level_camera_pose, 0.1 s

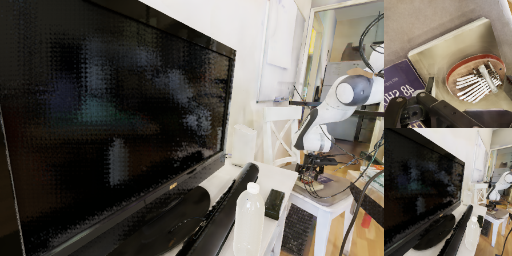R 698 519 1012, 4 100 6, -100 4 3, 88. Camera 410, 1 22 98, 100 -4 0
R675630503504600506400504503088

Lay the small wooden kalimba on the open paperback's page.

R676630503503600505400503504088
